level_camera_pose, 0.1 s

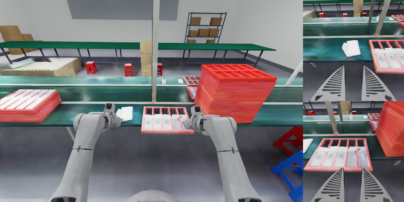R 247 588 613, -2 68 73, 100 2 0, 51. L -224 572 617, -2 66 75, 100 2 1, 52. Base. Camera 806, 1 56 83, 100 -1 0
R562647403498568573600502500051 L444643404498566575600502501052 B500500500

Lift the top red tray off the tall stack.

R562644404498568573600502500048 L444640405498565576600502501048
